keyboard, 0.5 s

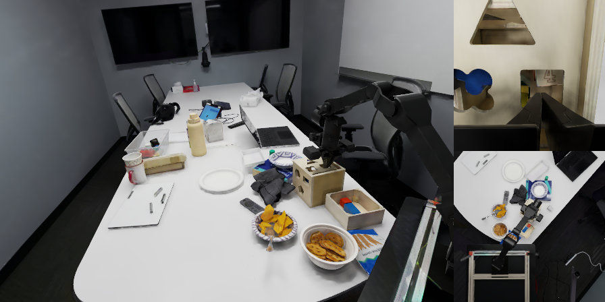R 344 464 809, -2 100 9, 97 0 23, 0. Camera 602, -4 41 91, 100 10 0

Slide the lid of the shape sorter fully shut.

> d5 s20 k4 l1
